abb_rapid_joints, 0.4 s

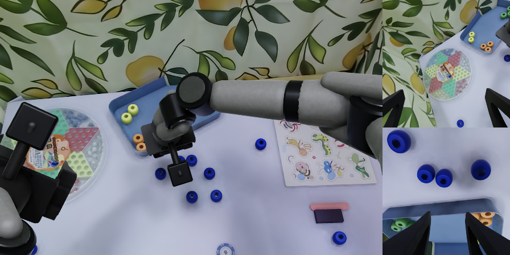R joints -64 17 -78 -86 -49 -30 -68, 427 38 91, 21 -7 -97, -15 98 -11, 39. L joints -145 106 -126 -141 74 44 9, 282 239 368, 80 -2 -59, -34 -83 -43, 89. Camera 12 48 827, 53 -7 -85, -13 -99 0
T_ROB_R: MoveAbsJ [-63.6,16.8,-78.1,-86.4,-49.3,-29.6,-68.2], vmax, fine, tool0;
T_ROB_R: g_MoveTo 38.7;
T_ROB_L: MoveAbsJ [-145.2,105.5,-125.9,-141.0,73.8,44.4,9.1], vmax, fine, tool0;
T_ROB_L: g_MoveTo 89.3;

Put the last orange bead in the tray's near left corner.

T_ROB_R: MoveAbsJ [-62.4,14.8,-80.2,-92.2,-45.2,-21.9,-73.2], vmax, fine, tool0;
T_ROB_R: g_MoveTo 40.1;
